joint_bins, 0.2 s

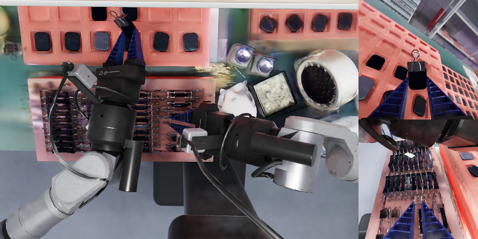R joints -37 -41 58 -125 -55 46 -103, 221 107 172, 2 83 -56, 100 -4 -3, 14. L joints 1 53 -38 -131 -36 48 -26, 413 199 199, 94 -10 -31, 10 -81 58, 34. Camera 368 92 788, -22 0 -97, 1 -100 0

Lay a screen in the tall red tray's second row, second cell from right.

130 129 132 128 133 128 125 0 129 131 128 131 121 122 128 49
